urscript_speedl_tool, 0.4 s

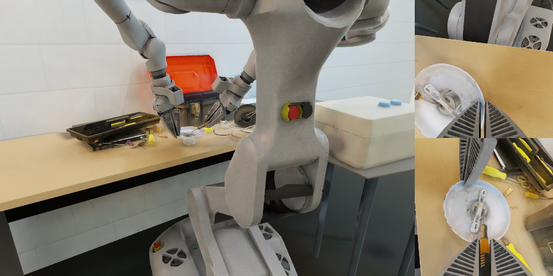R 2 324 1082, -59 79 19, -24 -39 89, 14. L -126 348 1016, 18 97 16, -73 24 -64, 6. Camera 406, 0 34 94, 100 0 0

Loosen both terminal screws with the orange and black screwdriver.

speedl(in_tool([0.000, 0.002, 0.000, -0.17, 0.00, -0.32]), a=5) # right
rq_move(255) # right
speedl(in_tool([0.000, 0.000, 0.000, 0.00, 0.00, 0.00]), a=5) # left
rq_move(255) # left
